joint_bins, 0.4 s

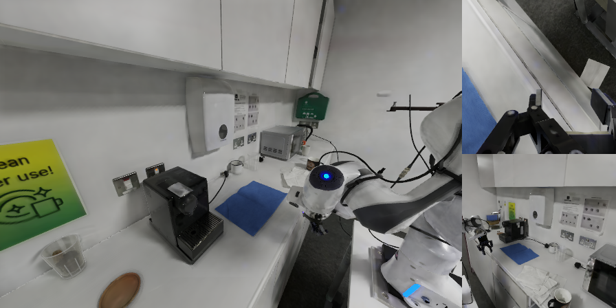R joints 11 -16 28 -146 -21 116 1, 340 154 74, 7 -49 -87, -73 56 -38, 58. Camera 292 705 544, 61 -71 -36, -76 -65 0

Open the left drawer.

140 158 148 112 50 153 191 168
